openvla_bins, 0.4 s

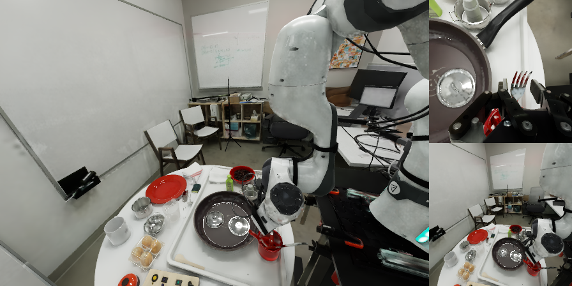R 243 309 627, 22 53 82, 95 6 -30, 43. Camera 694, -8 -89 -45

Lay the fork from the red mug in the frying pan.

129 127 128 129 128 128 9
